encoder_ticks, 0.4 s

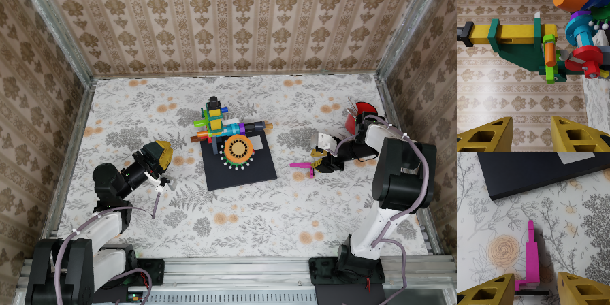R joints -14 106 62 -46 -46 -94, 328 -252 60, 14 69 -71, 99 -16 4, 30. L joints -4 64 11 55 44 89, 291 184 207, 71 -71 2, 1 -2 -100, 26. Camera -161 0 965, 50 2 -87, 0 -100 -2
1889,3249,2756,1523,1530,984,30,2004,2771,2170,2676,2549,3062,26

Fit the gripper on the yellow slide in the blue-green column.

1904,3283,2758,1536,1535,1001,31,2004,2771,2170,2676,2549,3062,26
